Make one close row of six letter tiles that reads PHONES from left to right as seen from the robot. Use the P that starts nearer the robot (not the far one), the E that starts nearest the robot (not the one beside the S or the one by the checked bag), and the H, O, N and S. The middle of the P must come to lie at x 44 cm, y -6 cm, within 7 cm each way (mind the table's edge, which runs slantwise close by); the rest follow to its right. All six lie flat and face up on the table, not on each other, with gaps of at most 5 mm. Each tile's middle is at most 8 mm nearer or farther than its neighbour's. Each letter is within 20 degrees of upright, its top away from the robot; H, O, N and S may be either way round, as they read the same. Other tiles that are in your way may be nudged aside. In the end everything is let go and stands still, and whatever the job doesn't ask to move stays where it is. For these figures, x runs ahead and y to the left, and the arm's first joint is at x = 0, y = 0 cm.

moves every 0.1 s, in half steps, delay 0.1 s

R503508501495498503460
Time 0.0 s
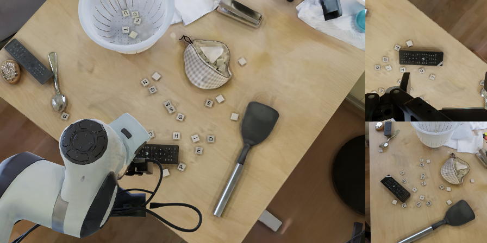C575 R472768295503600504400503500088e429688181

R505516502492494506460
R519548508492482506460
R533574518494470505460
R549610528496456502465
R558638534497448499474
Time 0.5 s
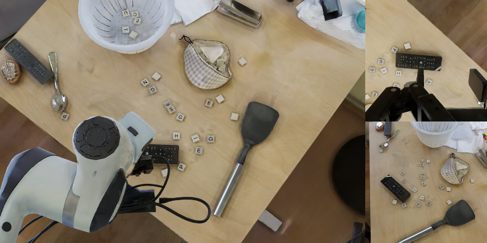C575 R475777296500600501401500489048e432685188

R563654535497442499483
R565660535497438499492
R568660536497438499500
R572660539496438497500
R573660538496438495500
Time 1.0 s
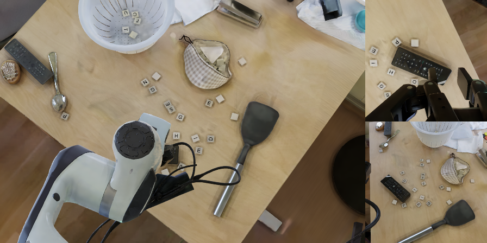C575 R486805301499600501411499453031e440680210

R574662540496438497500
R578656543497440495500
R571614537497454493500
R577618537495454489500
R572612539496454491500
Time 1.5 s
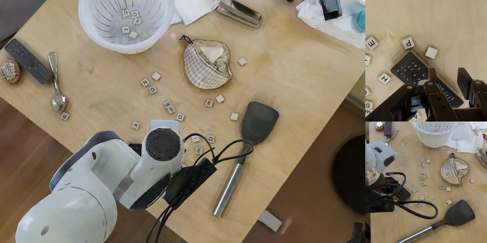C575 R495831306498600501431499427031e444682244

R568618541497452495500
R562606533497458495500
R555592527498466496500
R542562524501476497500
R531538523502484499500
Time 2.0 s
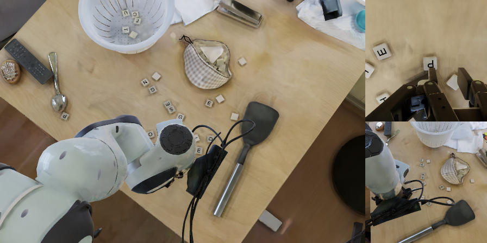C575 R502848309500600498450498414031e446692265

R521516521504492500500
R514502520504496500500
R510496517506498499500
R509496515
R509496514
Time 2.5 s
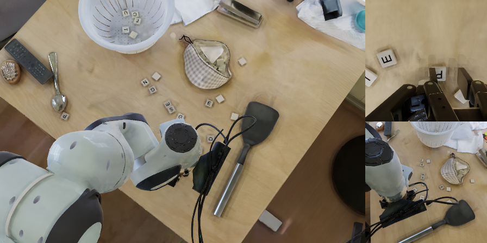C575 R504852310500600498454498411031e449696270

R508496512
R507496510
R505498506
R502498504
hold
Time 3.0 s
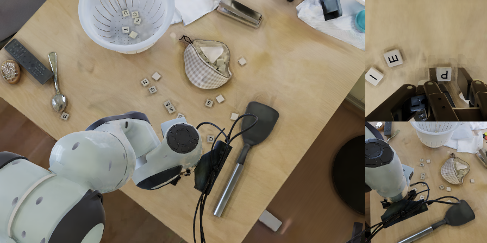C575 R505852312500600500454500411031e450696270

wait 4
R500506500
R501512502
R501516502
R503520501
R504520500
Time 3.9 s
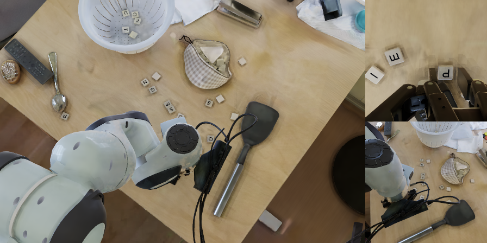C575 R505852312500600501454501411031e450696270

R504520500
R504516500
R504512500
R504510498
R502508499
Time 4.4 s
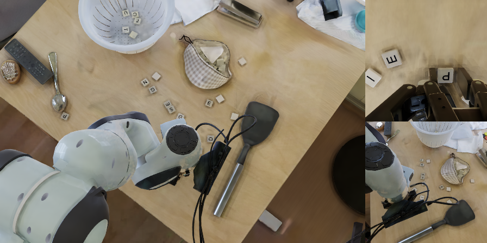C575 R505854312500600500454500411031e451697271

R502506499
R502504499
R502504499
R502504499
R502504499
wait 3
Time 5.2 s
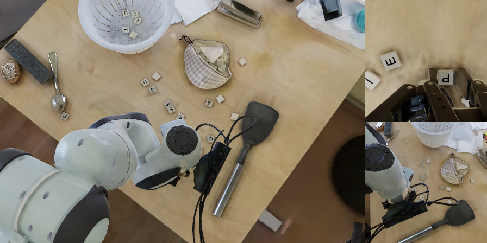C575 R505855312500600500454500411031e451698271

hold
hold
R500500500500500500495
R500500500500500500495
hold
hold
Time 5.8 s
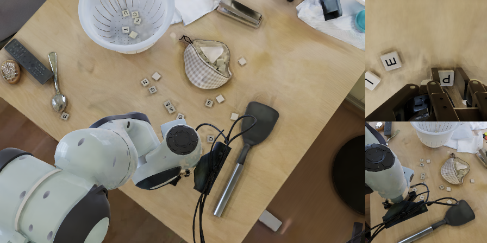C575 R505855312500600500454500411026e451698272

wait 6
R500500500500500500495
R500500500500500500495
hold
hold
hold
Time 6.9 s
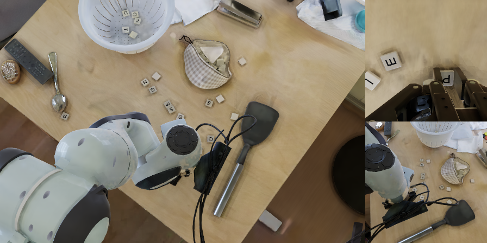C575 R505855312500600500454500411021e451698272

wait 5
R500498500500500500479
R500498500500500500479
R500498500500500500481
R499496498500500500482
R499488498500500500482
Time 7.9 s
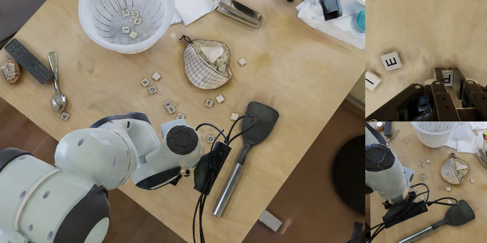C575 R505855312500600500454500411017e451698271

R499478498500500500482
R499464498
R497452499
R495440498
R485436496
R471436494498506505490
R459440493498510505490
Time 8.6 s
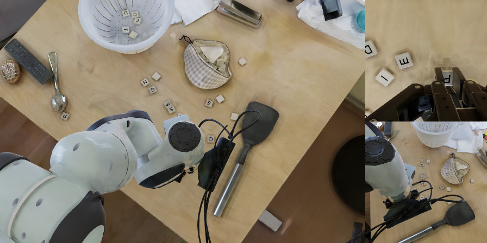C575 R508848314502600501455502411017e448694268

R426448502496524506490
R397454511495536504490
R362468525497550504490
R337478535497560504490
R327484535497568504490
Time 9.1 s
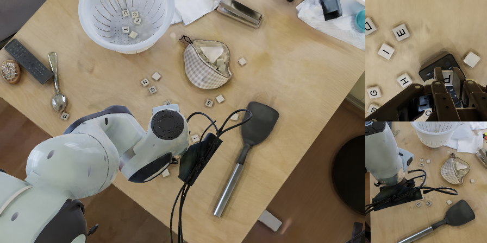C575 R493842320501600501436502423017e441690264

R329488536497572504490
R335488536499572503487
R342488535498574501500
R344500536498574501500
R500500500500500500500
